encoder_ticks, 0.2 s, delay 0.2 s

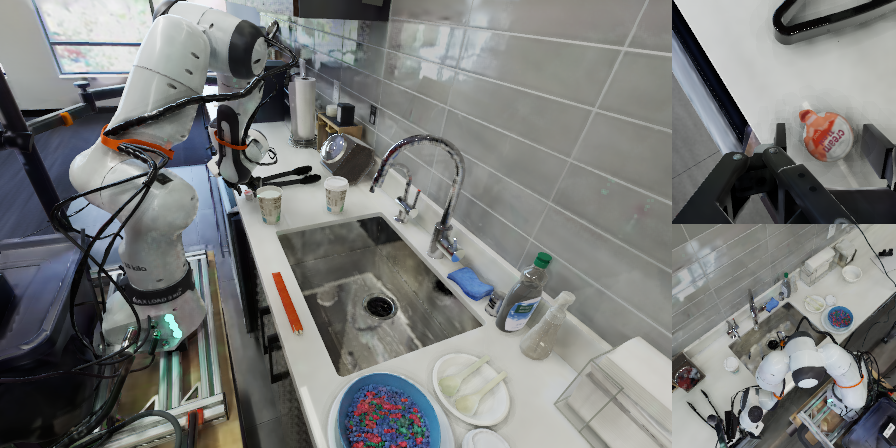R joints 39 34 19 -123 -86 171 -105, 250 541 25, 20 33 -92, 86 -51 0, 59. Camera 129 -602 657, 33 76 -56, 93 -36 5
2490,2435,2259,645,1074,3998,858,59

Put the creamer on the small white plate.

2489,2439,2258,647,1091,4004,838,58
